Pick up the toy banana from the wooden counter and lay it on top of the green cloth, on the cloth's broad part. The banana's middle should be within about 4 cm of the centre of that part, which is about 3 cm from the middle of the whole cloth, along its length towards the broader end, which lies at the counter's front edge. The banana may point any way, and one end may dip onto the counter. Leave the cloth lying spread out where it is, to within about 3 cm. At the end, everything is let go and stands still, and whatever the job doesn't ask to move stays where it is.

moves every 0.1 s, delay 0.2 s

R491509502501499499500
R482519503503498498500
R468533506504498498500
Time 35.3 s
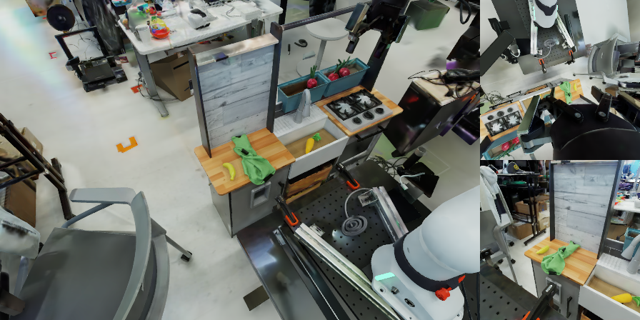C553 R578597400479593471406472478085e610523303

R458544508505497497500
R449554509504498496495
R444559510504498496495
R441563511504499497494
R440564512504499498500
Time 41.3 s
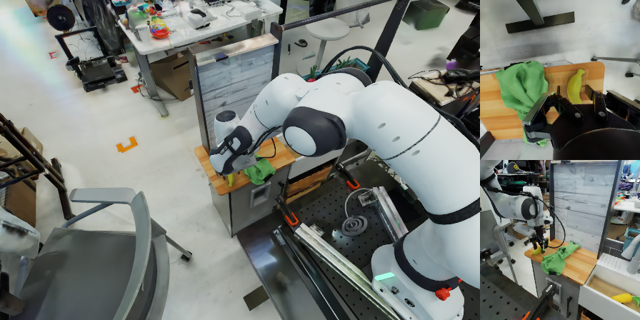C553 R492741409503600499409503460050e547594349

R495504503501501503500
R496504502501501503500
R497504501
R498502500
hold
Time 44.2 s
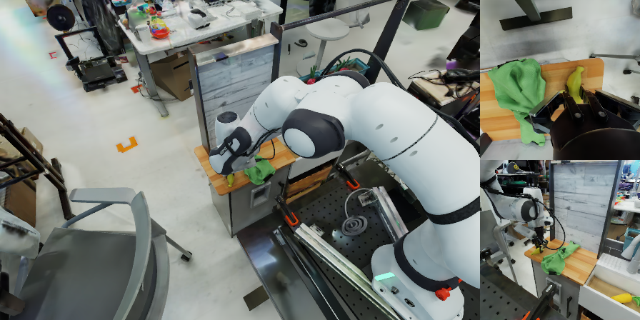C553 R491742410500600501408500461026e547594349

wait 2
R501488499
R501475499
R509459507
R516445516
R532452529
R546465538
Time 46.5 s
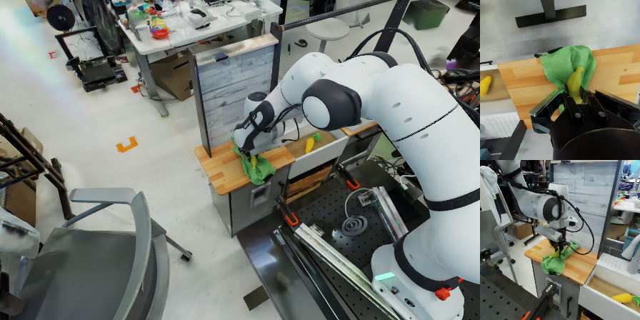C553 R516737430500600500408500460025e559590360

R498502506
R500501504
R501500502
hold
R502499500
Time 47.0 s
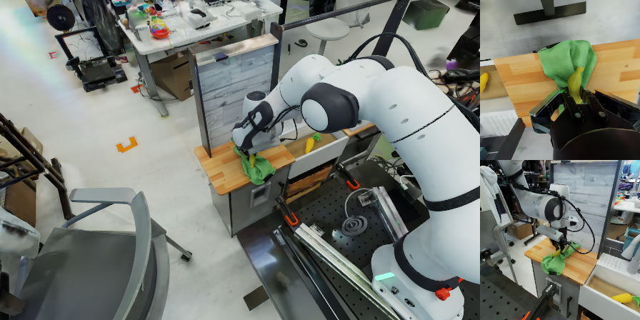C553 R515738432499600500408499460025e559592360

R502499499
R501499499
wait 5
R501499499500501499525
R501499499500501499525
R500499499500501500525
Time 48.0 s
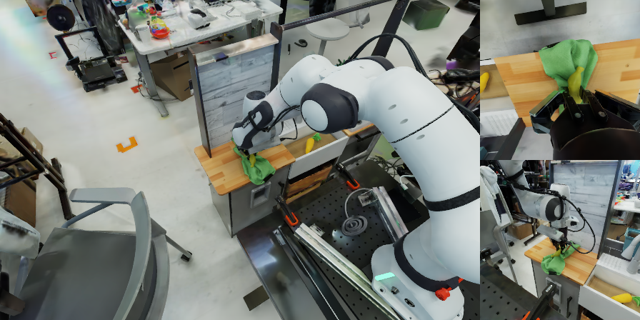C553 R515738432500600500408500460025e559592360

R500499499500501500517
R500499499500501500508
hold
hold
hold
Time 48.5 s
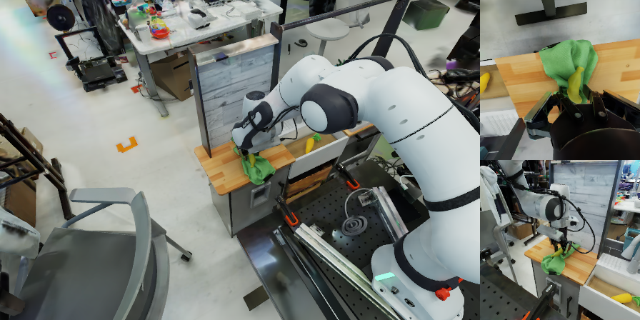C553 R515738432500600500408500461051e559591360

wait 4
R500488499
R501477499
R502456496500500500516
R504439493500500500516
R506437488499500500529
R508441484499500499519
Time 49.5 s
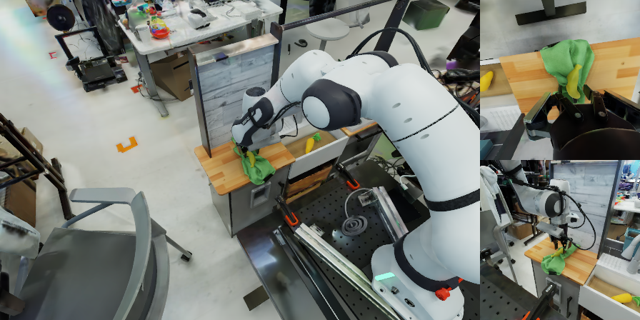C553 R515730433500600501408500461063e559585359

R509456483498500499519
R509470484499500499512
R507484488
R506494492
R504498496
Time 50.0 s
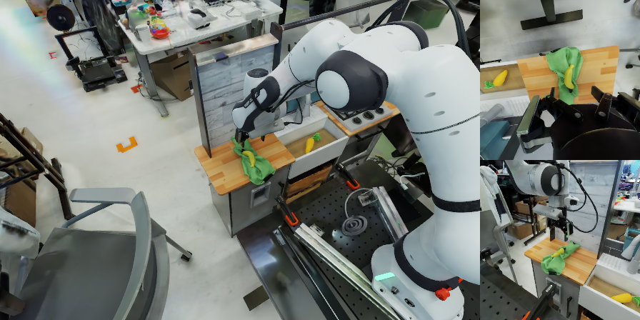C553 R516713429500600500408500461086e561571354

R502500498
hold
hold
hold
hold
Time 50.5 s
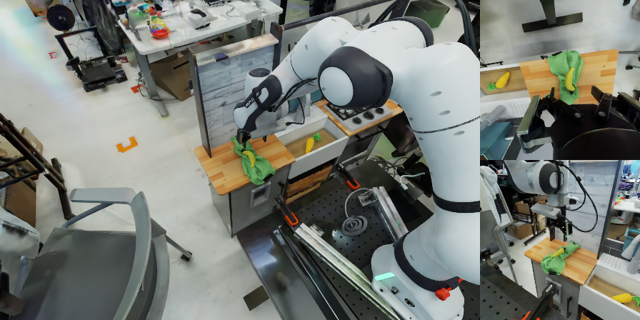C553 R517713428501600500408500461086e562569354

hold
hold
hold
hold
hold
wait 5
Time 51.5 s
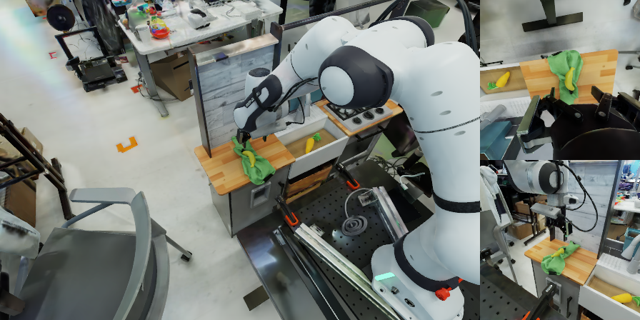C553 R517712428501600500408501461086e562569354

hold
hold
hold
hold
hold
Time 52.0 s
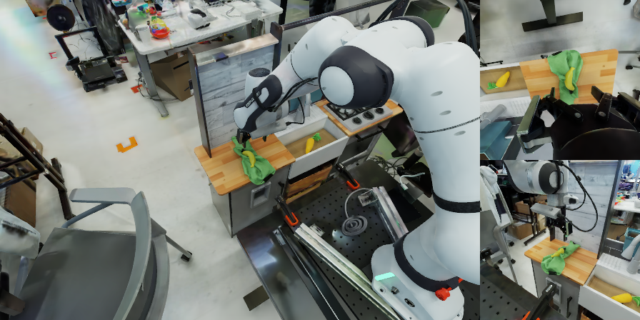C553 R517712429500600500408501461086e562569354

done
